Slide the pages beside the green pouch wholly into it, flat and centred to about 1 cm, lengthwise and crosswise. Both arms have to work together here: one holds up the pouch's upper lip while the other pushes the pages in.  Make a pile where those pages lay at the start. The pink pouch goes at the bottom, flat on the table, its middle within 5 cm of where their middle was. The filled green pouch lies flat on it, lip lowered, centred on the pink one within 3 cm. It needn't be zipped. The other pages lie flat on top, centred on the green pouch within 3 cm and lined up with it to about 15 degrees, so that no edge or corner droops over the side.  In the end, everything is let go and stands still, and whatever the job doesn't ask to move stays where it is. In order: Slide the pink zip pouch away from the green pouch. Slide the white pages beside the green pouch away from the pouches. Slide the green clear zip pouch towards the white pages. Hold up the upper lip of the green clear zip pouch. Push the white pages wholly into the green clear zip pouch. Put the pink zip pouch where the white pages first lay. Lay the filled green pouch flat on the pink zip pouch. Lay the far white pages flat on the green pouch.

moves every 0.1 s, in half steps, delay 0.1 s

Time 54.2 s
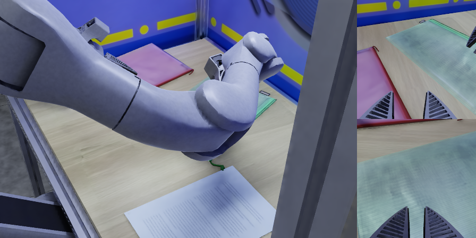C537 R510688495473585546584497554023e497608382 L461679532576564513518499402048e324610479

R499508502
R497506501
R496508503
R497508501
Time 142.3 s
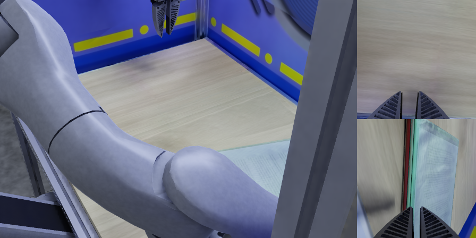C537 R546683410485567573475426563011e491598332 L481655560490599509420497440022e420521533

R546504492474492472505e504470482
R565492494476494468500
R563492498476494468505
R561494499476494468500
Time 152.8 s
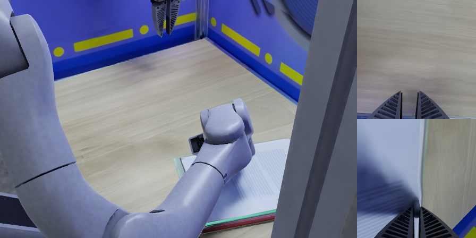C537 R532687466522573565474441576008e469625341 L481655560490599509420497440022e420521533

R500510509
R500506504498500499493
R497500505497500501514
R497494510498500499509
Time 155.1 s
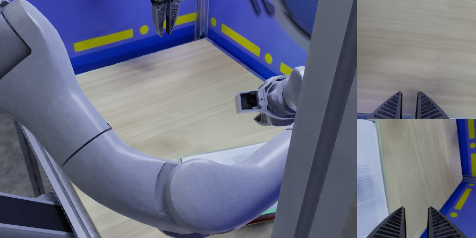C537 R539655465488566574489425565035e492611350 L481655560490599509420497440022e420521533

hold
hold
hold
hold
hold
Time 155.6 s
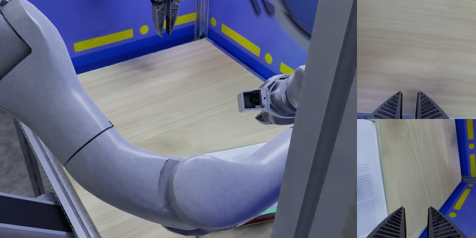C537 R539655465488566574488425565035e492610351 L481655560490599509420497440022e420521533

hold
hold
hold
hold
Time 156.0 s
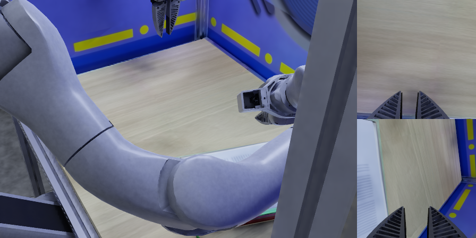C537 R539655465488566574488425565035e493610351 L481655560490599509420497440022e420521533

hold
hold
hold
hold
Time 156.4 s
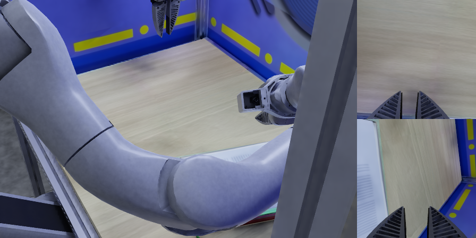C537 R539655464488566574488425565035e493610351 L481655560490599509420497440022e420521533

done
